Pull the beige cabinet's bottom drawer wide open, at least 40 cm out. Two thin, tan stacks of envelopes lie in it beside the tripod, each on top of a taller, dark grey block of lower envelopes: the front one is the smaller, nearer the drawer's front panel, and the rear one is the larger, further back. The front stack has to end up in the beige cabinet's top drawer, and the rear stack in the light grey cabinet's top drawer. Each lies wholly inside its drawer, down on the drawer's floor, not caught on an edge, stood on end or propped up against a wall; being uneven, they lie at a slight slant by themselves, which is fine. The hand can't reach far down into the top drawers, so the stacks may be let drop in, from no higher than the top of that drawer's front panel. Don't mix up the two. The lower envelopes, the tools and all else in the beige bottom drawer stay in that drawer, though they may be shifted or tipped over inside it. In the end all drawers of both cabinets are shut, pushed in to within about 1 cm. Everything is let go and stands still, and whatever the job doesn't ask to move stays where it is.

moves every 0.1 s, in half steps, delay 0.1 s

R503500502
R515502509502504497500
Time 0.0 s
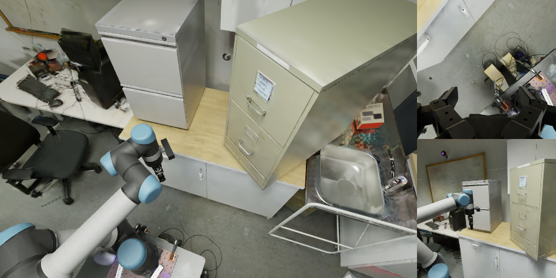C555 R443716353500600499546500411085

R533506519502510492500
R550510530505516487500
R565514539505522484500
R577516546507526481500
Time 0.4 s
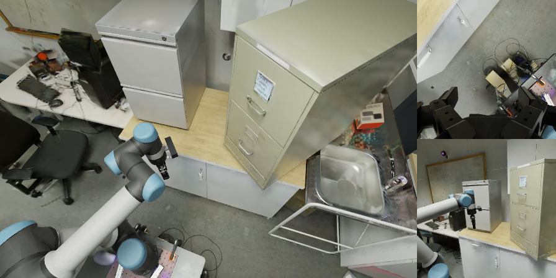C555 R451716358507600503538500408085

R591518554511530478500
R598518558514534476500
R606520561515538474500
R612520562518542474500
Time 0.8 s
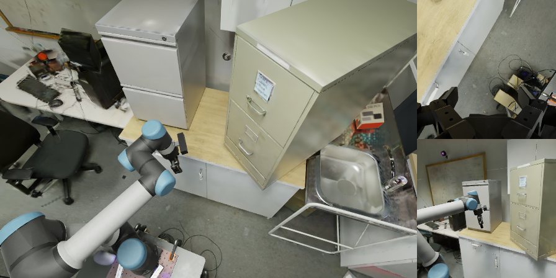C555 R469719369524597508518504402085

R615518561521544473500
R614518559526544471500
R613518556529546471500
R611516552531546472500
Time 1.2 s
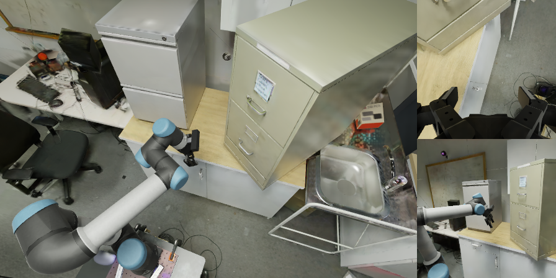C555 R490721380544589514492519402085

R607514547534548474500
R599514541537548473500
R592514534540546475500
R584514527540544475500
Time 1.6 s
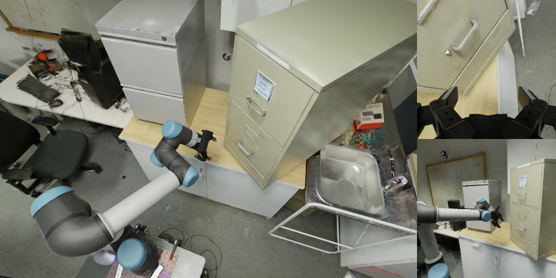C555 R509722389564575517470545416085

R577512520541540478500
R566512514541538478500
R558512509540534480500
R549514504538532483500
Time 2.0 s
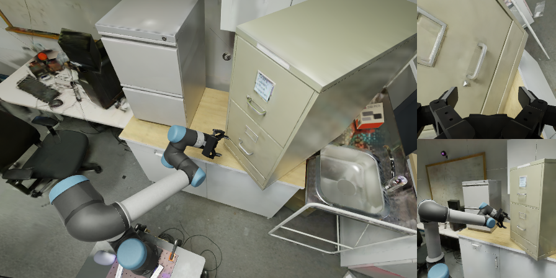C555 R522722392579559518461571441085

R539514500534528485500
R533512496533524487500
R525512494528520489500
R520512493524516491500
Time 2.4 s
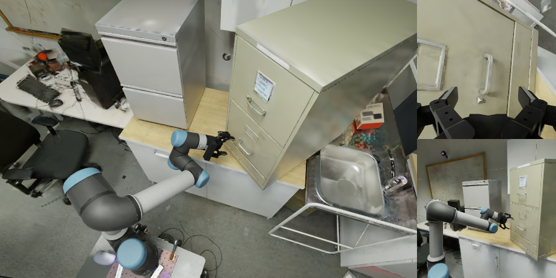C555 R528723392586547517461585465085

R513512494516512493500
R508510495509508496500
R502510497
R501510498
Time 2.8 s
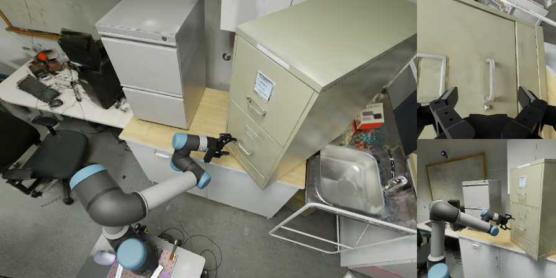C555 R530723392589543515462589474085

R498508499
R498506499
R498506499
R500504500
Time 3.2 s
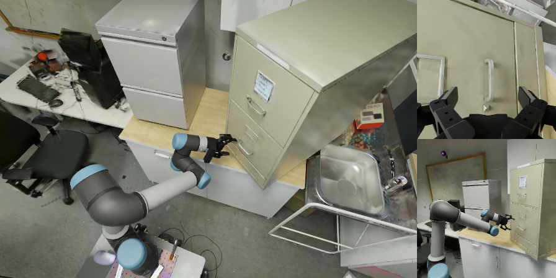C555 R530724392589543515462589474085

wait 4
R506512501
R512522503
R515524502
R516522500
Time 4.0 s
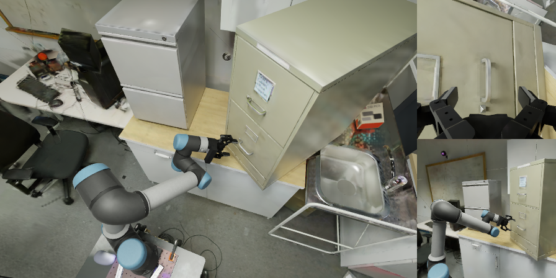C555 R532727392589543515461588474085

R519524500
R519524500
R519524500
R519522500
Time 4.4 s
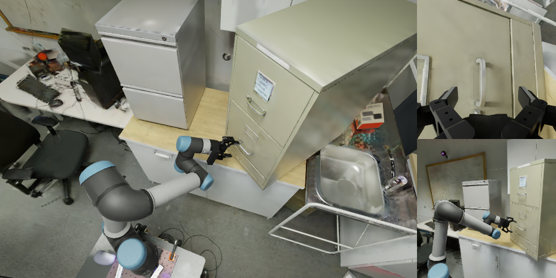C555 R534731392589543515461588474085

R519522500
R519522500
R521522501
R521518501
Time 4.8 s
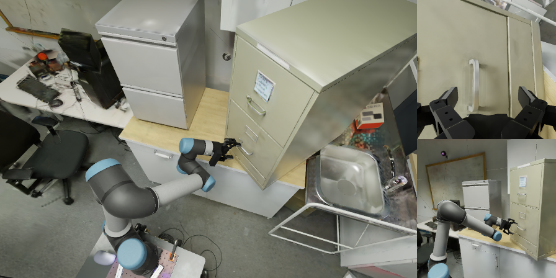C555 R537736393589544515461588474085

R522516502
R525518501
R524516503
R525514501
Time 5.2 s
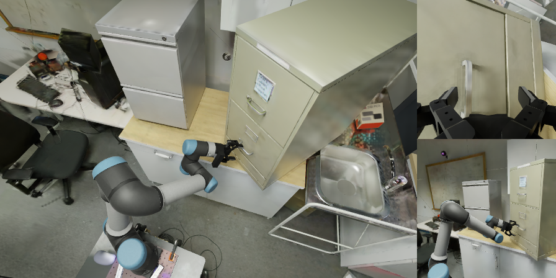C555 R541740393589544515461588473085

R527514502
R525512501
R518510501
R514506499
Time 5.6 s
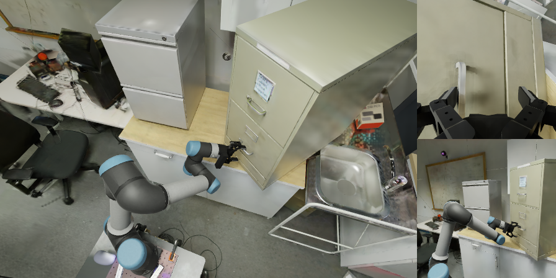C555 R544743393589544515461588474085

R513506498
R510502499
R505500499
R504500498
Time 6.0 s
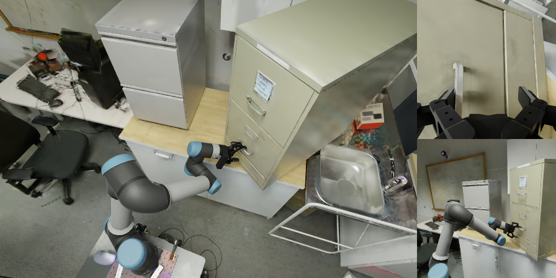C555 R545744394589543515461588474085

R500498496
R499498495
R493498491
R490500489
R485500486
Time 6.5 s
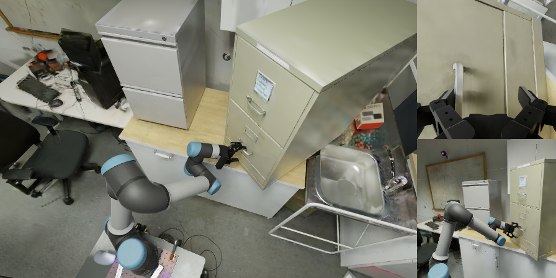C555 R544743393589543515461588474085

R484500484
R479500481
R475500480
R473500479
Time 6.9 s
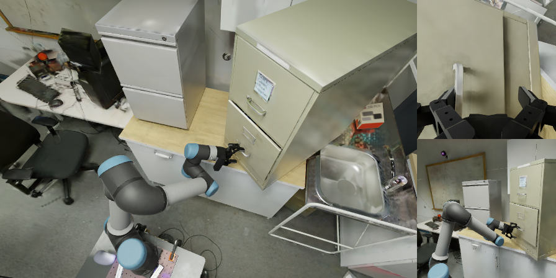C555 R541743390589543516462589474085

R473500479
R473500479
R471500478
R471500478
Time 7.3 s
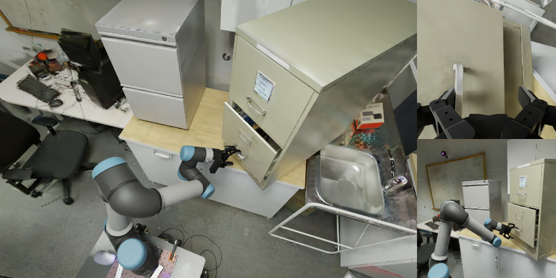C555 R536743387589543516462589474085

R471500478
R473500479
R473500479
R473500479
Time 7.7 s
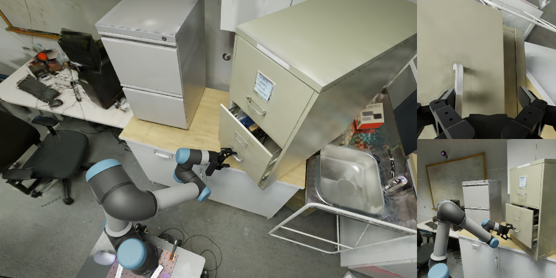C555 R531743384589543516462589474085

R471500478
R471500478
R471500478
R473500479
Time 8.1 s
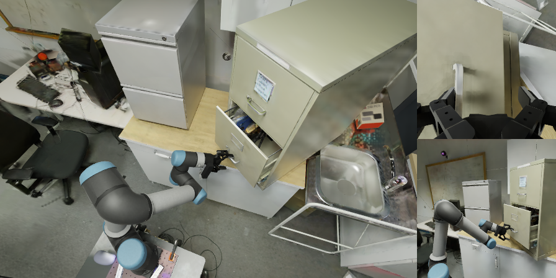C555 R525743380589543516462589474085

R471500478
R471500478
R471500478
R473500479
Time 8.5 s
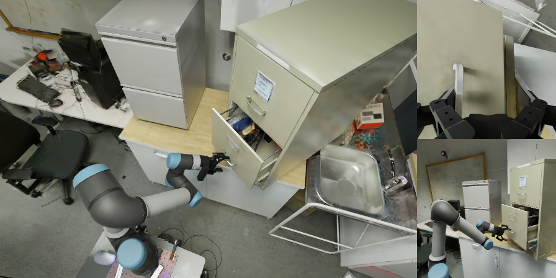C555 R521743377589543516462588474085

R473500479
R471500478
R471500478
R471500478
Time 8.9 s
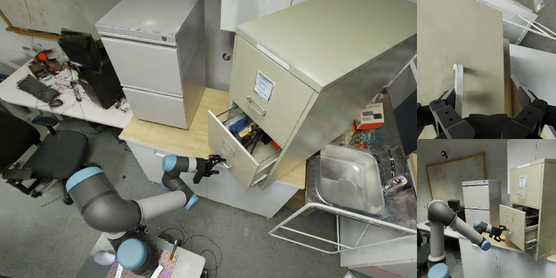C555 R516743373589543516461588474085

R473500479
R471500478
R473500479
R471500478
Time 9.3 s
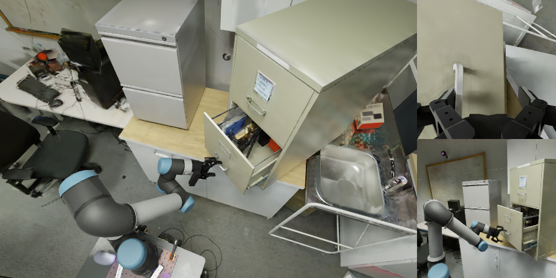C555 R511743370589543516461588474085

R473500479
R471500478
R473500479
R471500478
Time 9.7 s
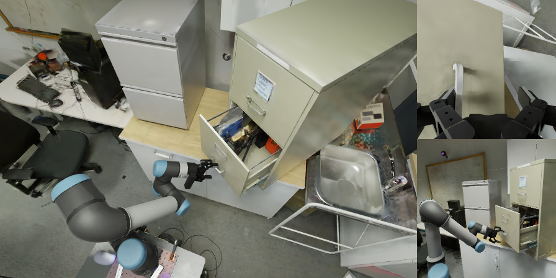C555 R506743367589543516461588474085

R471500478
R471500478
R473500479
R473500479
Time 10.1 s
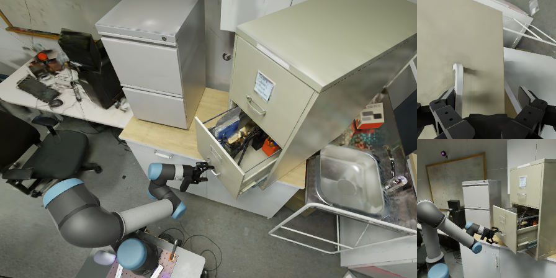C555 R501743363589543516462589474085

R471500478
R471500478
R471500478
R473500479
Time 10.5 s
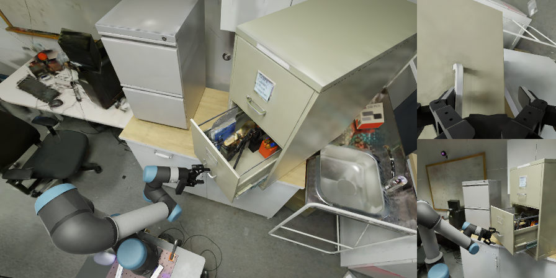C555 R496743360589543516462588474085

R471500478
R471500478
R471500478
R473500479
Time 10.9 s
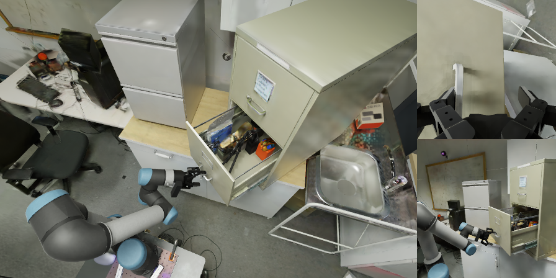C555 R491743357589543516461588474085

R473500479
R473500479
R471500478
R471500478
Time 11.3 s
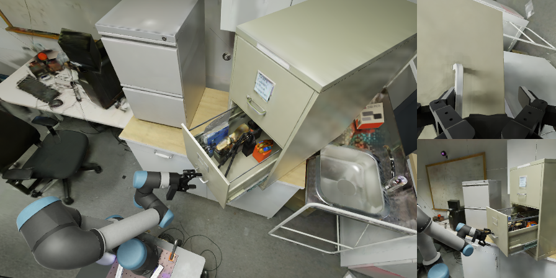C555 R486743353589543516461588474085

R471500478
R473500479
R473500479
R471500478
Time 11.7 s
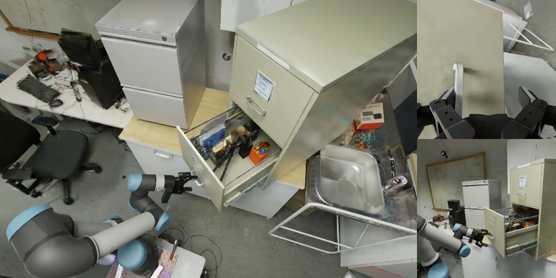C555 R481743350589543515461588474085

R471500478
R471500478
R473500479
R473500479
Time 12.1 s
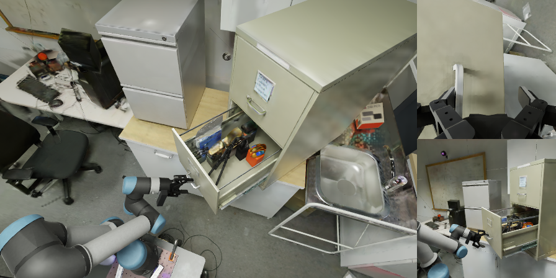C555 R476743346589543515461588474085

R473500479
R470502480
R470502480
R470502480
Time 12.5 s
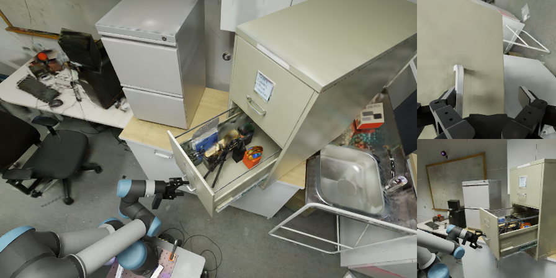C555 R471743343589543515462589474085

R472502481
R472502481
R472502481
R470502480
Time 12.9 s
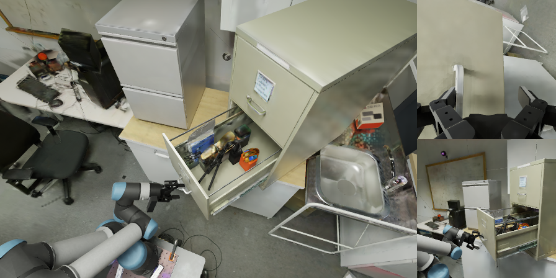C555 R467743340589543515462589474085

R470502480
R472502481
R472502481
R472502481
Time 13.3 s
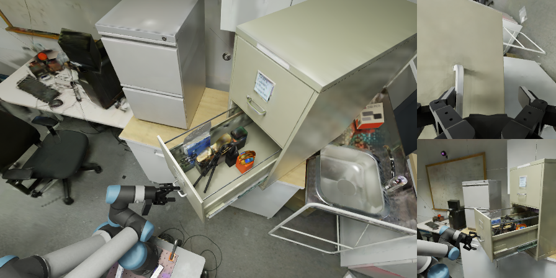C555 R462743336589543515461589474085

R472502481
R472502481
R472502481
R470502480
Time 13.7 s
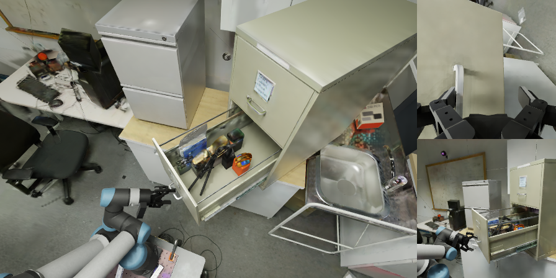C555 R457743333589543515461589474085

R472502481
R472502481
R472502481
R472502481
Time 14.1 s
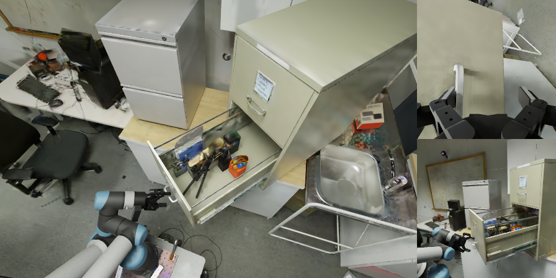C555 R452743330589543515461589474085

R472502481
R472502481
R479502485
R477484484
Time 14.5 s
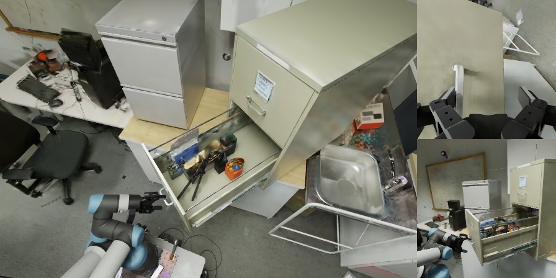C555 R447743326589543515462589474085

R472464481
R468428479
R473404484
R484384493
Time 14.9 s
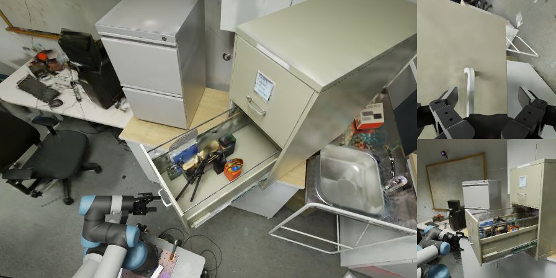C555 R442733323589543515461588473085

R491378499
R498376503
R499376506
R499376506
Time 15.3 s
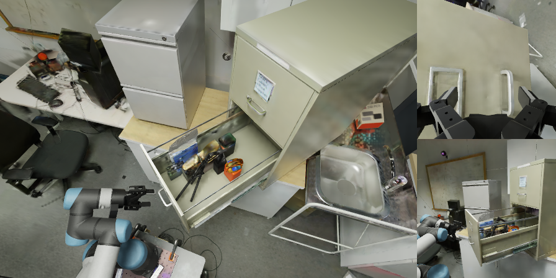C555 R441711323589543515461588473085

R497376505
R498376503
R498378503
R500378504
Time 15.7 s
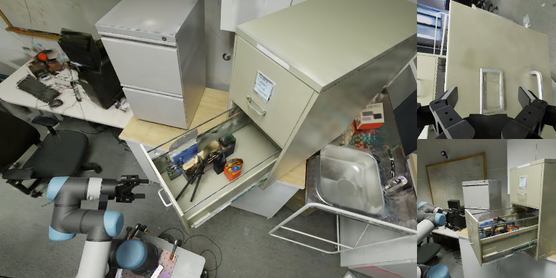C555 R441688324589543515461588474085

R499378506
R499388506
R498398503
R499440502
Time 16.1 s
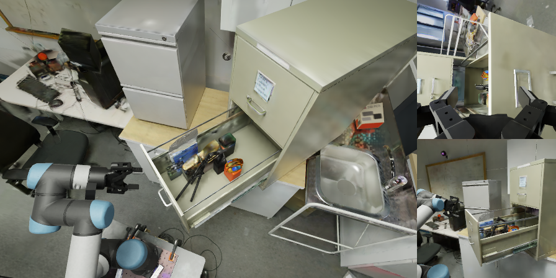C555 R440668325589543515461588474085

R500472500
hold
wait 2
R501498505501502503500
R507500520500502507500
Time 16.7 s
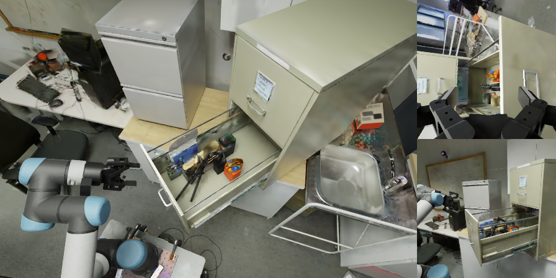C555 R440664325589544515461588474085

R513502545499502513500
R525502571499500521500
R540500596501500526500
R560496617502496527500
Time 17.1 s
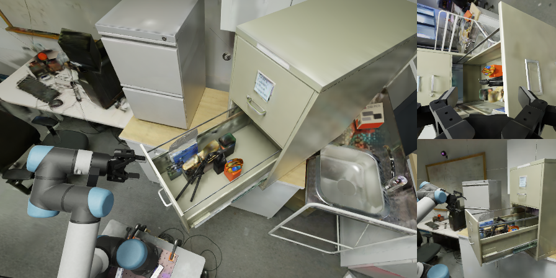C555 R444665337583554514451583474085

R581490634506492525500
R608482643510488522500
R638474647514486515500
R665466640515482509500
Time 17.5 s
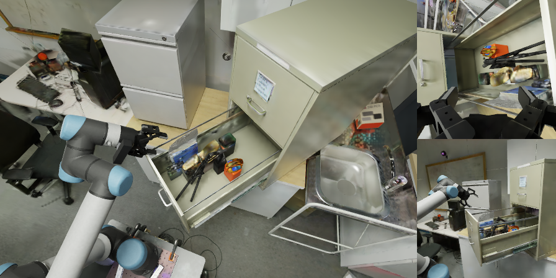C555 R462662363573564523441576475085

R686458622516480500500
R702452599516478493500
R705450573514480488500
R699452549513480482500
